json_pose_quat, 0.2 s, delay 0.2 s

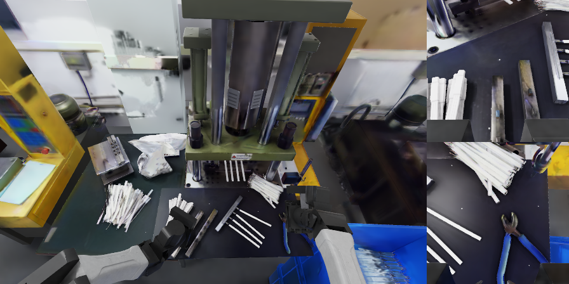R 222 -316 187, 49 0 -87, 0 -100 -1, 27. L 249 57 86, 71 -43 -56, -53 -85 -1, 11. Camera -47 -7 909, 69 -4 -72, -2 -100 3
{"right": {"position": [0.222, -0.316, 0.187], "rotation": [0.003, -0.967, 0.002, -0.254], "gripper": 0.027}, "left": {"position": [0.249, 0.057, 0.086], "rotation": [0.126, 0.848, -0.244, 0.453], "gripper": 0.011}}

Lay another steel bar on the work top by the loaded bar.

{"right": {"position": [0.222, -0.315, 0.187]}, "left": {"position": [0.248, 0.057, 0.087], "rotation": [0.127, 0.848, -0.243, 0.454], "gripper": 0.033}}
